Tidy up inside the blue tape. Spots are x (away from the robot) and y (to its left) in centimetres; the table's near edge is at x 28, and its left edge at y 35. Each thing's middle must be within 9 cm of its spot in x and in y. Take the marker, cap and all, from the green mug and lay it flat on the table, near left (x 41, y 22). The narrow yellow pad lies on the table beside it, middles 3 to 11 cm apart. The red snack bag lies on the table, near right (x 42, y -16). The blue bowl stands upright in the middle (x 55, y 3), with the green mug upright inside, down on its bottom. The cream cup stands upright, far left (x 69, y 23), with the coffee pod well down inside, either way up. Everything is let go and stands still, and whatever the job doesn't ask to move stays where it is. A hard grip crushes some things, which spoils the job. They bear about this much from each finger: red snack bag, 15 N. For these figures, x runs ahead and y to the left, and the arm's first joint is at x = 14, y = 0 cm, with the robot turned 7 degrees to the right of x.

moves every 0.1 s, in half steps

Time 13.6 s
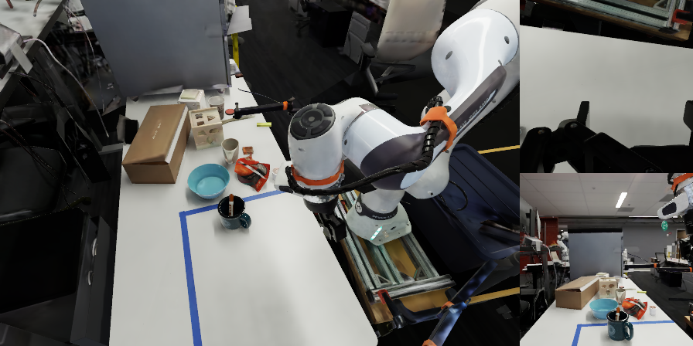C548 R541648334524597507541496409085e628553383

R478514515504502501460
R453528532510504502460
R412552559517506506464
R382572580521508507474
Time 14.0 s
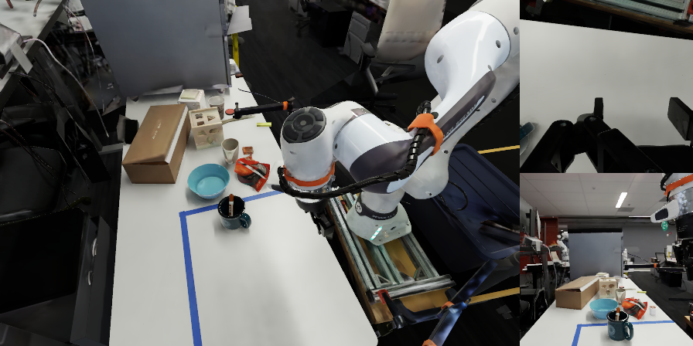C548 R535652339521597511539502408057e624551381

R362584592520512509484
R353586596520512509493
R349584597518514511500
R345580594516516512500
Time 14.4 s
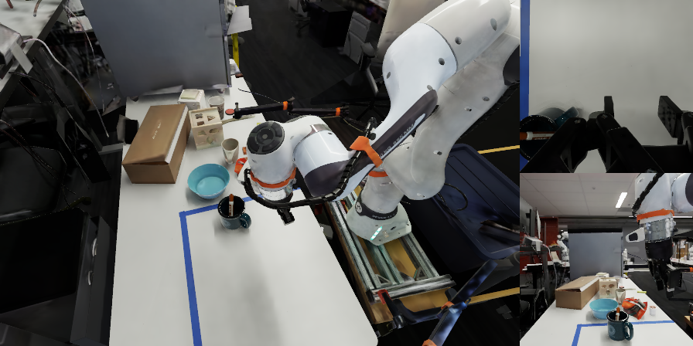C548 R515664355516597520534514407044e607547374

R345578596515516514500
R342578597517518514500
R342576599519518515500
R340574599519520515500
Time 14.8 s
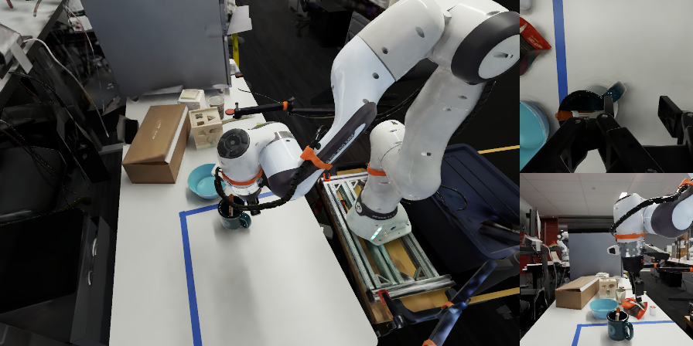C548 R493675370509596527525524406044e586547372

R338576598521520515500
R338576600523520514500
R336582598525518516500
R337584596524516518500
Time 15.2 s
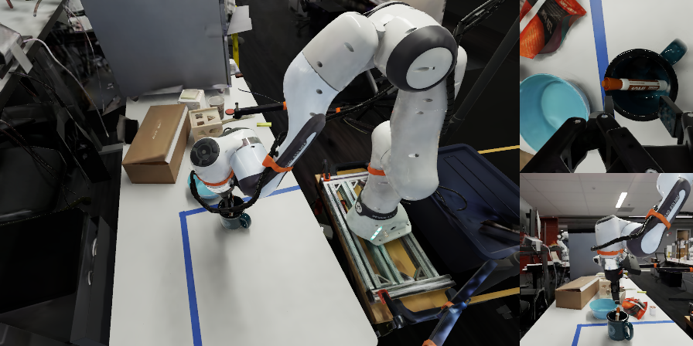C548 R472685386505592538514537408044e564553373

R350582585524514518500
R362576575522512518500
R387560557519510515500
R409544544516506512500
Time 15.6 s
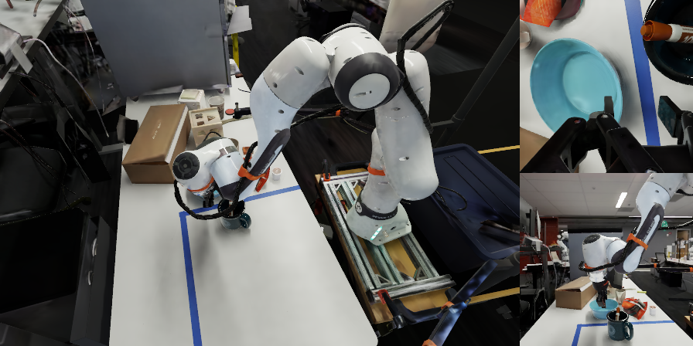C548 R455696397501588547506547412045e547563374

R439524524510504509500
R460510511507502506500
R474500504505500505500
R483496502
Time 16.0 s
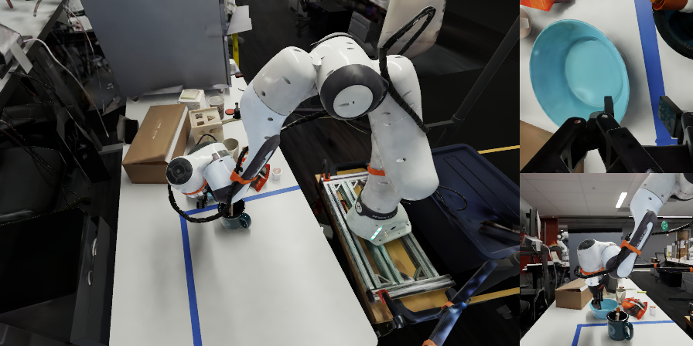C548 R449699399500587549504549413045e542567374

R489496503
R491496504
R493498502
R496500501
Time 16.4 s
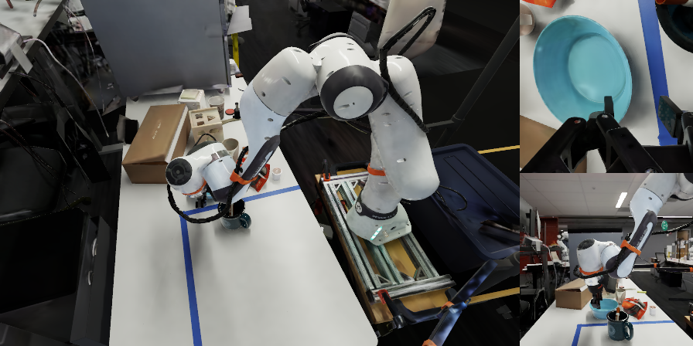C548 R448698399499587550504550413045e542567373

hold
hold
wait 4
R499512506
R497526514
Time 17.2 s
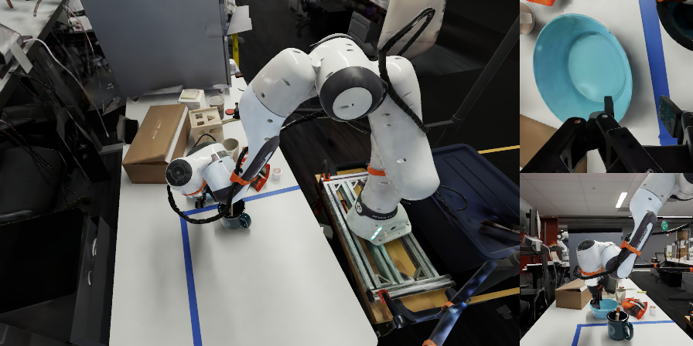C548 R448699400498586550503550414045e541568373

R495542521
R493554527
R493558529
R493558529
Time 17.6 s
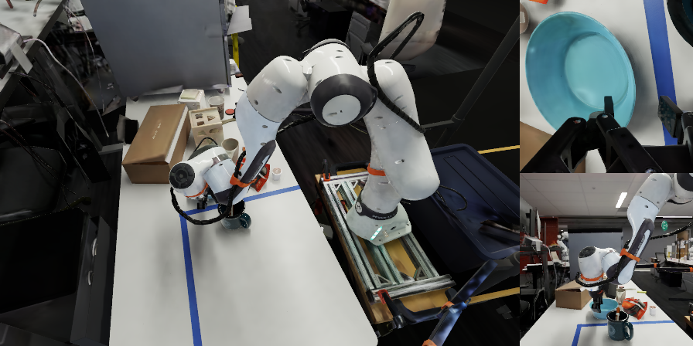C548 R448706403498586550504550414045e538571374

R493552529
R493548527
R494538523
R495532519
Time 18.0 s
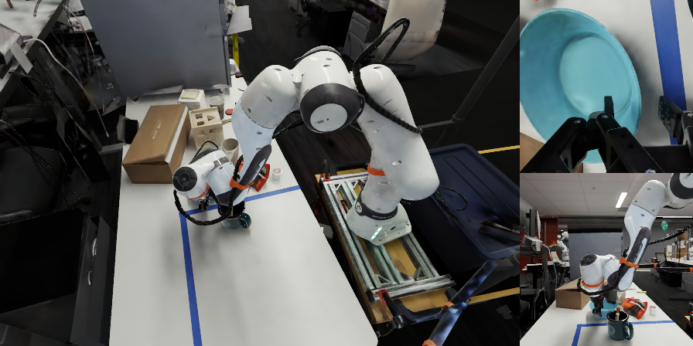C548 R447713407498586551504551414045e534575374

R495520513
R496510507
R497504503
hold
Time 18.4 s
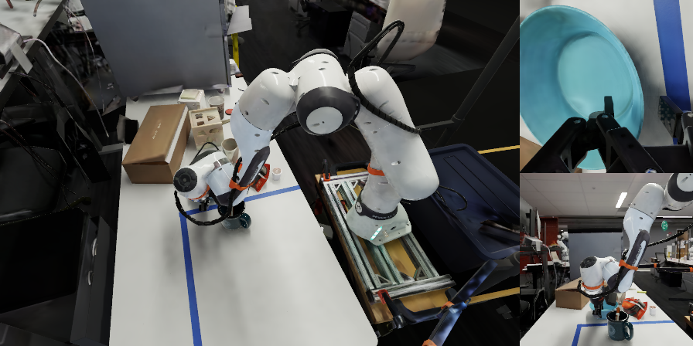C548 R447715408498586551504551414045e533577375

R500500502498502500460
R500500502498502500460
R501500502498502500460
R502502500498502500469
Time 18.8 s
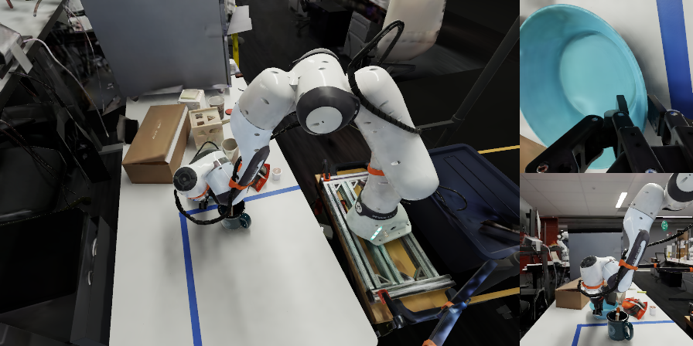C548 R447715409498586551503551414017e533577375

R503502497498500500478
R501502494498500500488
R501500496
hold
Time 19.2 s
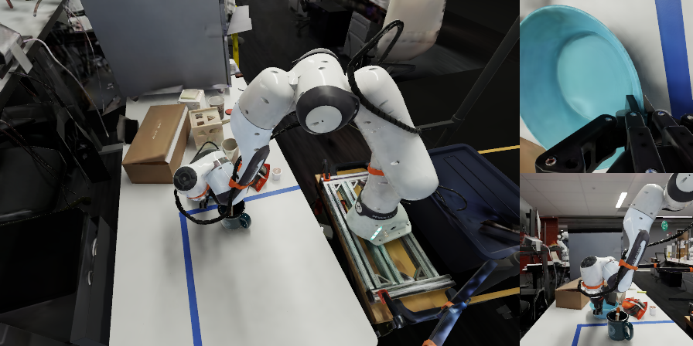C548 R447715409498587550503550413003e533577375

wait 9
R503478497
R504456493
R507422471500498500497
R516392450
R533368424501494496497
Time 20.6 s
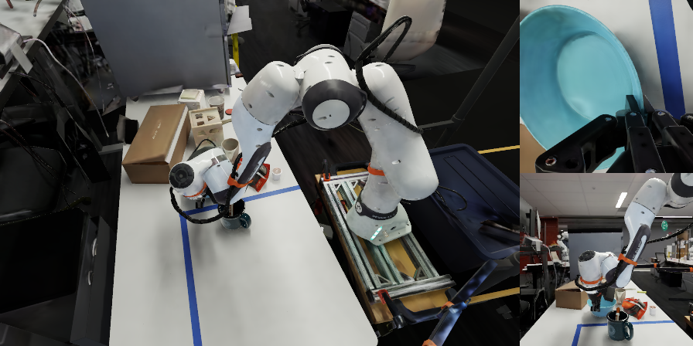C548 R444707404496587549503549413003e537573375

R547356402501492494497
R562368390503492495497
R573386388503494495497
R585414389501498494497
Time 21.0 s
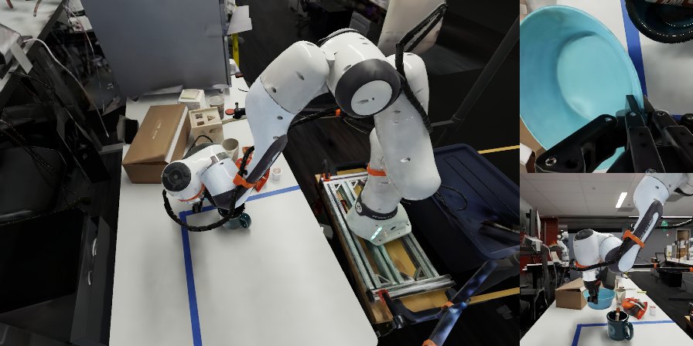C548 R448689386495587549507549413003e548563370

R591434390
R597454388503506497497
R602464385502508499497
R610478377502510499497
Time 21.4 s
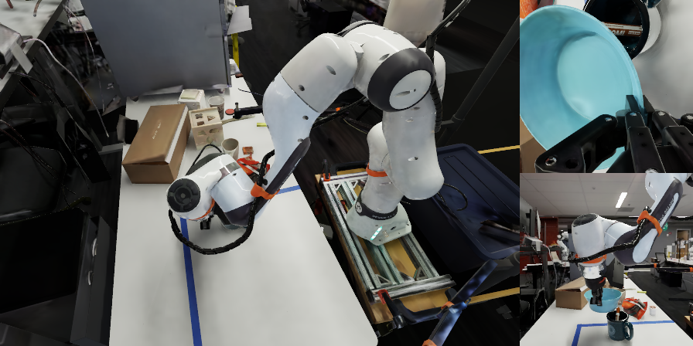C548 R460684366496587549507549413003e556558366

R613486373502512499497
R616500378504510499497
R615510384504510501497
R612526398504508501497
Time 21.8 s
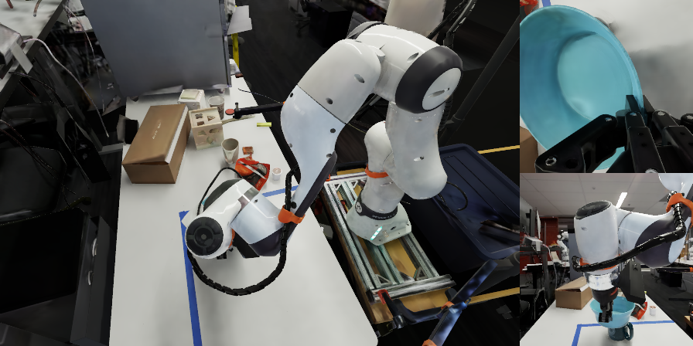C548 R475686344498587549506549413003e560556360

R607536407504508501497
R607554417504508501497
R604570420504506501497
R596588427504506501497
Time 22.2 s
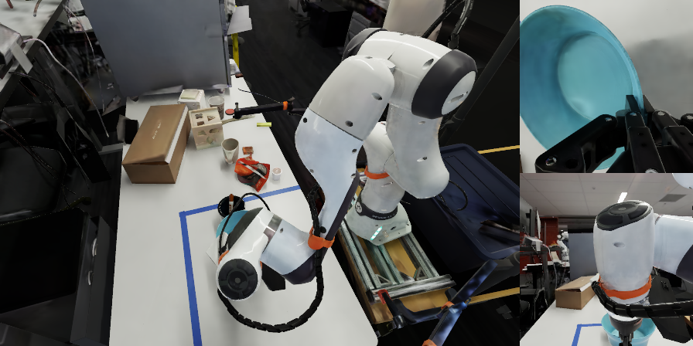C548 R491694330498587549505549413003e561557355

R589600429
R564596448
R544588463
R519570482
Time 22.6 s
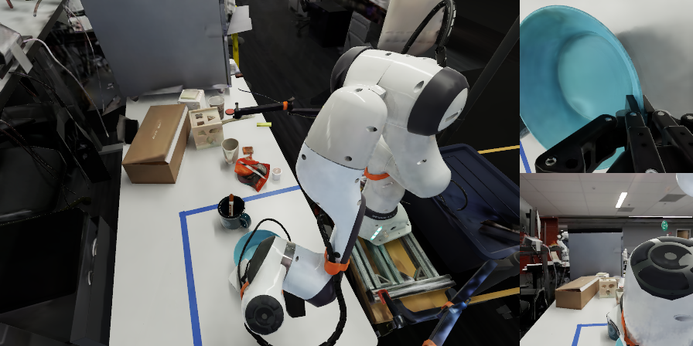C548 R503707321500587549504549413003e556562349

R501556494
R492540500
R485530501
R485518503
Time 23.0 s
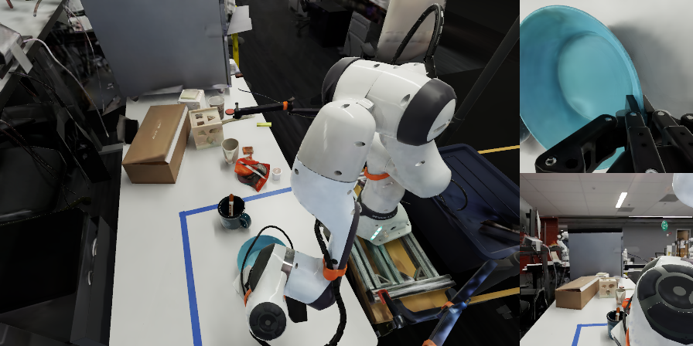C548 R504714320501587549504549413003e553565347

R485510503
R485506503
R485504503
R486504505503498505537
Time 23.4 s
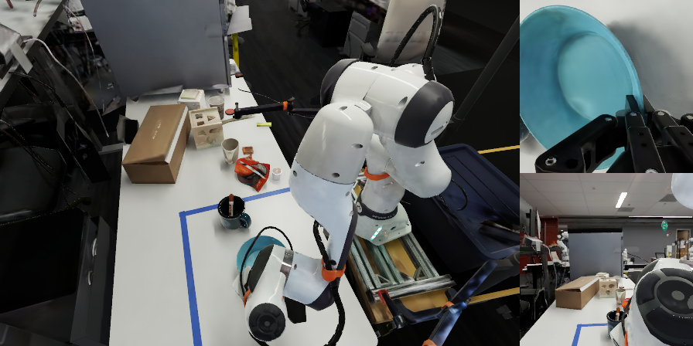C548 R503714320500587549503549413005e552565347

R489504503501498504537
R494502501501500502533
R498502500500500500524
R500500500500500500515
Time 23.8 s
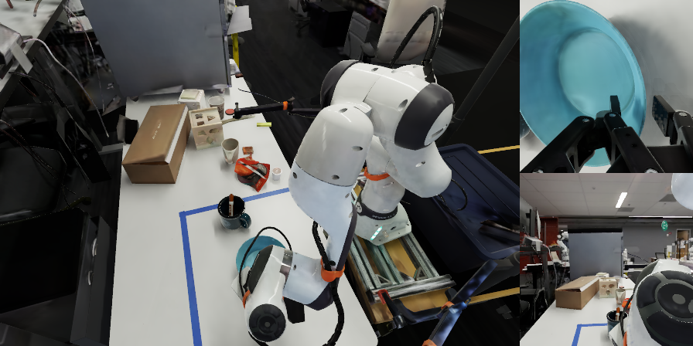C548 R502715320499587550503550413037e552566346

R500500500500500500506
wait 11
R502482490
R503464480
R502448476
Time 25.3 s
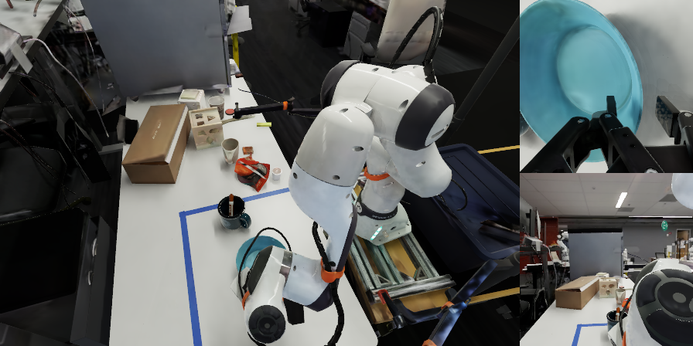C548 R501714319498587549503549413040e553565346

R504434474499502498500
R499428494493504494500
R494426515486506490500
R479428552476508488500
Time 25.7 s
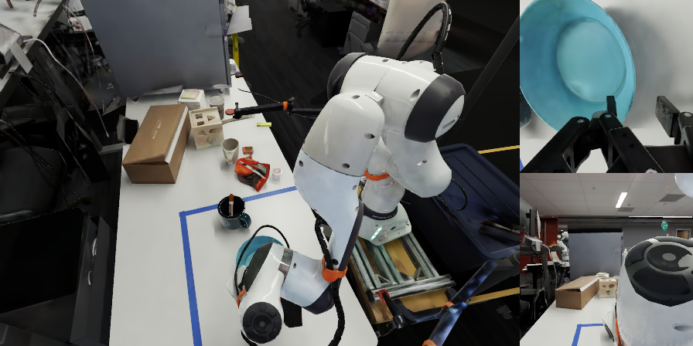C548 R498706316499589545500545411040e556562349

R469432585470510487500
R457442623465510491500
R451448651462510495500
R451456665463508499500
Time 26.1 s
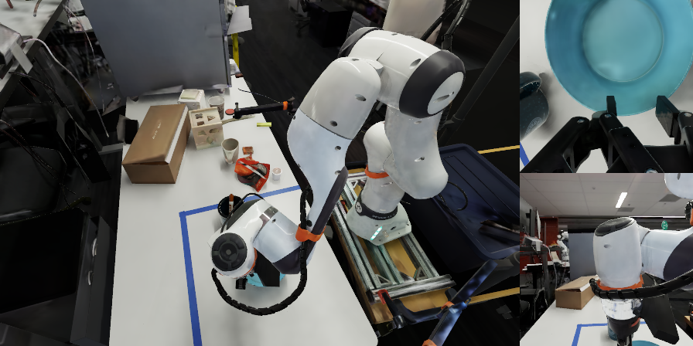C548 R488699333505595530494531405040e560557360

R453460668465508502500
R454464662466510506500
R454468654466512506500
R459472634468514506500
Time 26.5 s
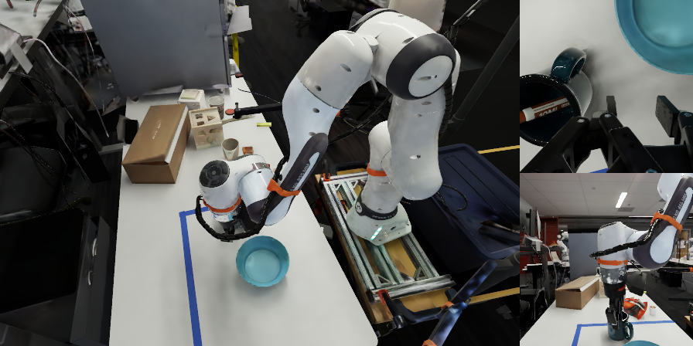C548 R477695359504599514486514402040e563554370

R461476616471514507500
R471482584476512506500
R478484558482508506500
R488486526487504503500
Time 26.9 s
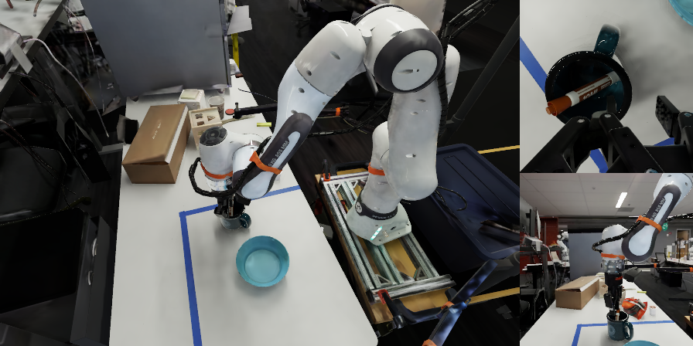C548 R472693375501600503477503403040e563554374

R494490507491500502500
R499492496494498501500
R501494494496496501500
R501494494496496501500
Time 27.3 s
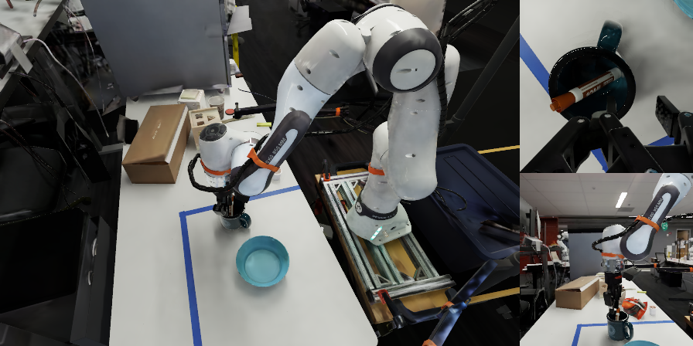C548 R472693375501600502476502403040e563554375

R501494494496496501500
R503494495
R503496497
R503496497
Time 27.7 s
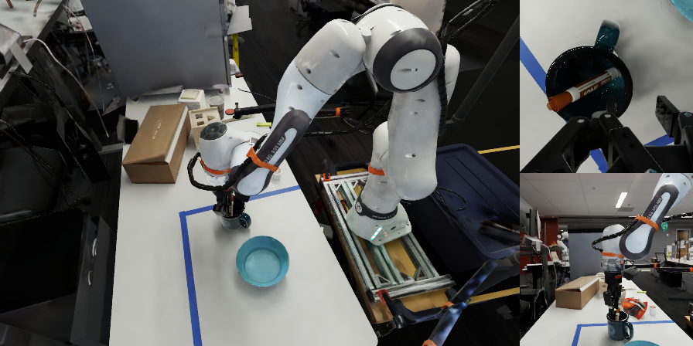C548 R471693375500600500477500403040e563554375

R504496499
R504498501
R504498501
R506500501
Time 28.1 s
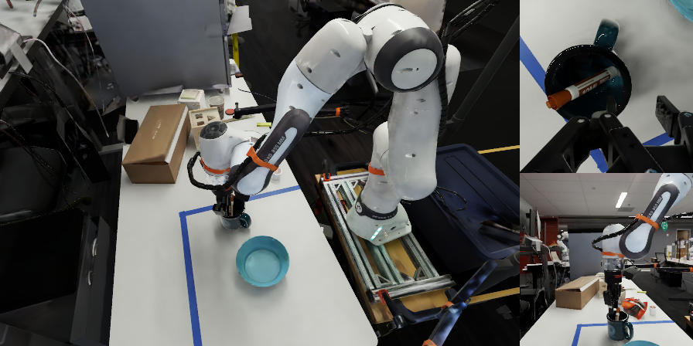C548 R471692375500600500478500403040e563553375

R506502499
R506502499
hold
hold
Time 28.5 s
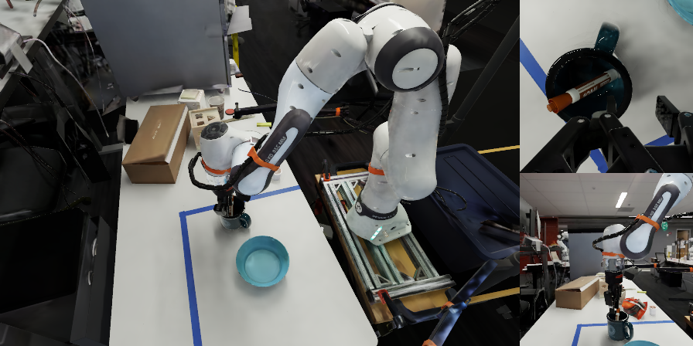C548 R472692375500600500478500403040e564553375

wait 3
R496512501
R496526501
R493544502
R493562502
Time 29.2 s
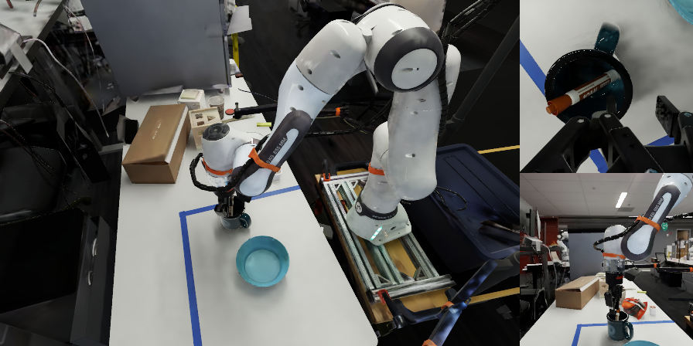C548 R472694374500600500478500403040e563554375

R491572502
R491576502
R489572503
R489566503
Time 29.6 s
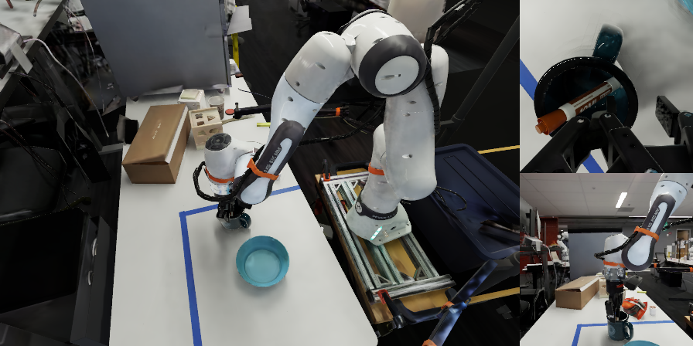C548 R473703374500600500478500403040e557557375

R489556503
R486548505
R486534505
R485524504
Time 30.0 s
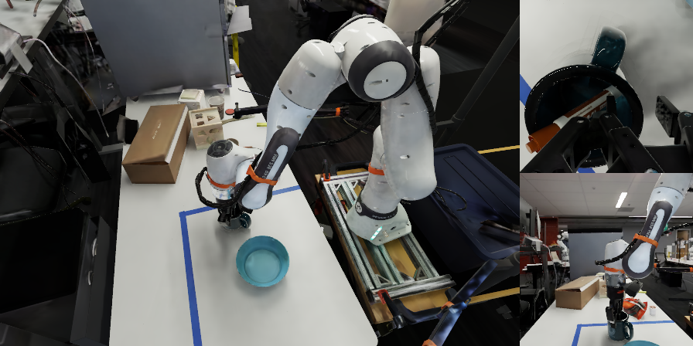C548 R473708374500600499478499403040e554559375

R484516506
R484514506
R484514506502500499460
R485514504500500498460
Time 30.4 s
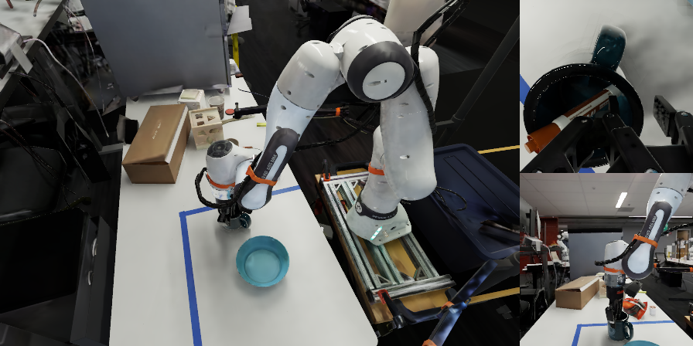C548 R473708374500600499478499403031e553559375

R486514505500500498464
R491512504500500498473
R495508503502500499483
R502506500500500498488
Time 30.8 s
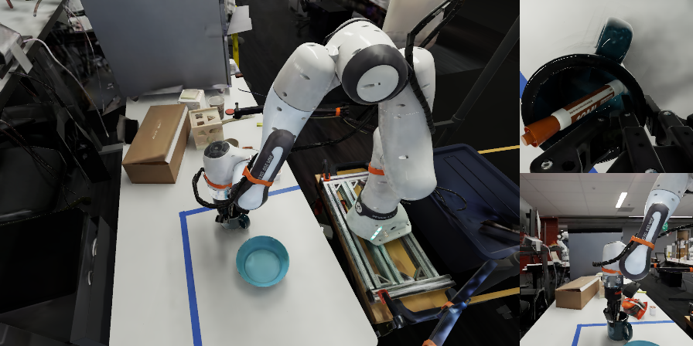C548 R471709375499600499477499403012e551560376

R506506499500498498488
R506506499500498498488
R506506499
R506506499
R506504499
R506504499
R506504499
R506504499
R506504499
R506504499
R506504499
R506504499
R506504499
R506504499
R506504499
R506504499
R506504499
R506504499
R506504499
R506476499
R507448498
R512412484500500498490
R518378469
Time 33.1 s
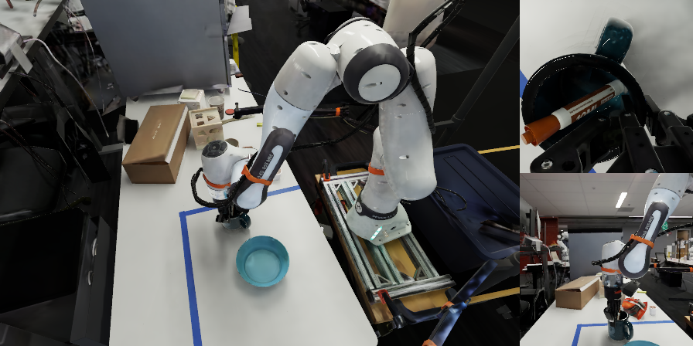C548 R471707374502600500478500402012e553559375

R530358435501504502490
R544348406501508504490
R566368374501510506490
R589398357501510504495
